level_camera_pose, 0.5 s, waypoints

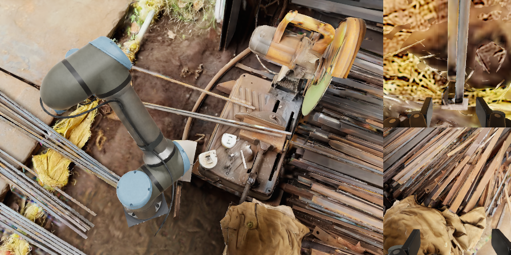R 334 823 -152, 44 88 16, 35 -1 -94, 88. L -451 1334 701, 0 100 0, -27 0 -96, 58. Camera 1420, 0 93 37, 100 0 0
R584706212544588516535499406088 L387834425500600500473500404058

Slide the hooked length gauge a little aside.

L387833425500600500473500404000
